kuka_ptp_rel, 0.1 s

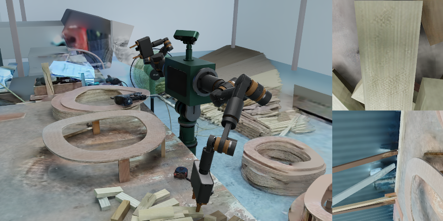R joints 159 10 111 144 109 -88 -33, 175 -491 466, 96 4 -26, -26 1 -97, 72. L joints -64 24 114 -67 31 -59 63, 426 779 91, 9 -15 -98, 34 93 -11, 62. Base. Head 30 45. Camera 990 1624 841, -43 -84 -34, -89 46 0

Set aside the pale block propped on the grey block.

L: PTP_REL {A1 1.45, A2 0.20, A3 -0.98, A4 0.24, A5 -0.49, A6 0.28, A7 0.00}
L: GRIP(61.6)
